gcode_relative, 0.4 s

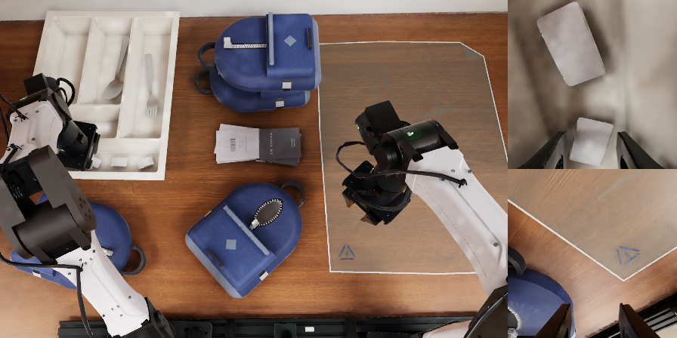R 249 -119 129, -15 14 -98, -69 -72 0, 31. L 365 454 20, 1 3 -100, 99 -12 0, 32. Camera 59 55 896, 32 3 -95, 5 -100 -2

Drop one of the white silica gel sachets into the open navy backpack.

T1 G91 G1 X0.0 Y0.0 Z0.0 A0.0 B0.0 C0.0 S32.1
T2 G91 G1 X0.4 Y0.2 Z1.9 A-0.1 B-0.1 C0.2 S10.8
